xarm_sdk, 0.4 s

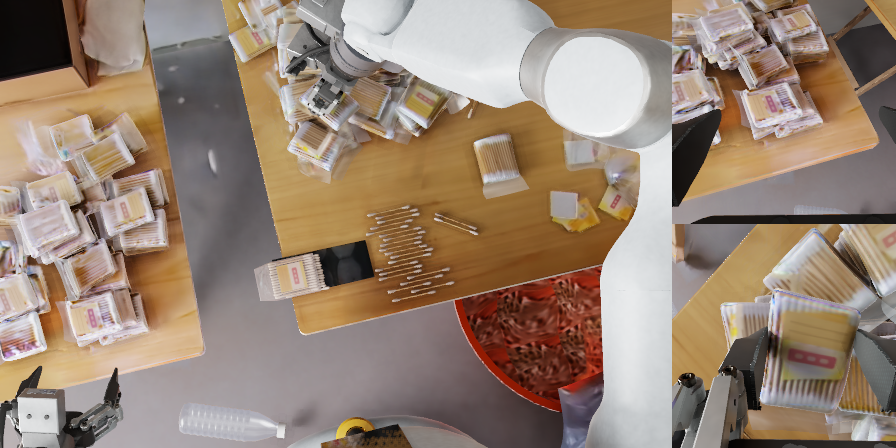R 614 -60 118, 14 22 -97, 73 -69 -5, 54. L 292 337 175, 77 -21 -60, -25 -97 1, 98. Camera 110 38 1265, 26 -6 -96, -23 -97 0
right.set_servo_cartesian([614.2, -60.3, 118.4, -176.8, -14.7, 45.8])
right.set_gripper_position(465)
left.set_servo_cartesian([291.7, 337.2, 174.8, 178.9, -53.4, -13.8])
left.set_gripper_position(850)

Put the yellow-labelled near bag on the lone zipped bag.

right.set_servo_cartesian([606.6, -70.2, 128.6, -176.4, -14.4, 45.6])
right.set_gripper_position(322)
